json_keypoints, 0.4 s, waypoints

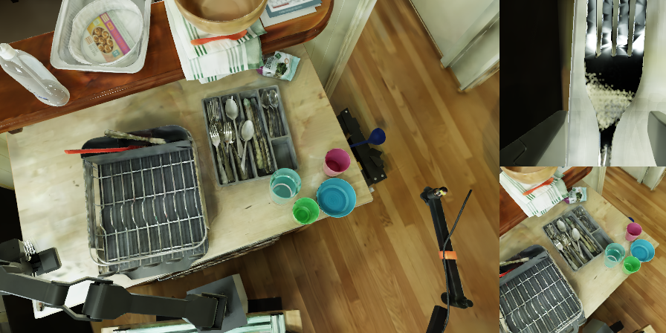R 285 469 22, 22 19 -96, 5 -98 -18, 36. Camera 62 -118 1086, 27 -10 -96, -33 -94 0
{"arm": {"points": [258.2, 446.5, 137.2, 283.3, 496.4, 27.4, 286.0, 441.9, 17.3]}}

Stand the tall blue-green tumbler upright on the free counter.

{"arm": {"points": [256.4, 444.5, 149.6, 281.5, 494.2, 39.8, 284.2, 440.3, 29.7]}}
